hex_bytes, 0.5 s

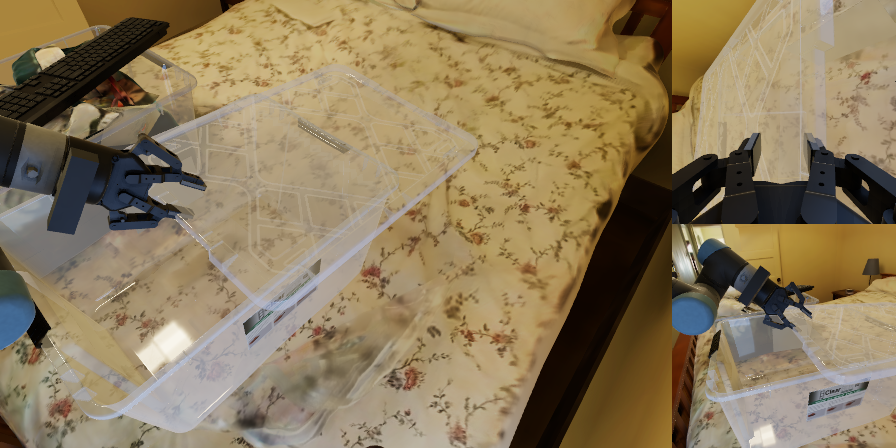R -214 427 383, 73 64 25, -47 73 -51, 39. Camera 718, 0 79 62, 100 0 0

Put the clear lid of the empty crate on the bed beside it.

8745FB7109FA81D8D9FFD
